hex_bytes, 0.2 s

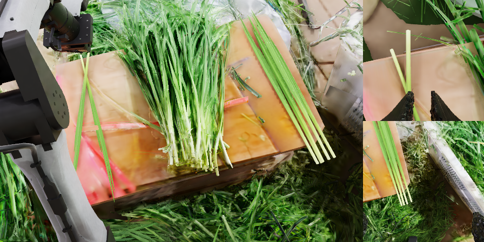R 279 379 262, 1 89 46, 100 0 -2, 94. L -291 612 501, 2 97 24, 100 -2 0, 18. Camera 688, -9 89 44, 99 10 0

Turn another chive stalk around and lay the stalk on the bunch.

8008008008008008000007FE7DF842800800800CDD
